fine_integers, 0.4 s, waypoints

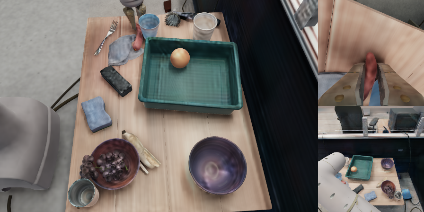R 542 384 16, 10 -26 -96, 93 37 0, 18. Camera 591 -356 724, 3 45 -89, 100 -6 0
54227,38415,1613,16327,23966,-2309,1760

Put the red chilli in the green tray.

51744,38399,11869,16336,23968,-2272,0
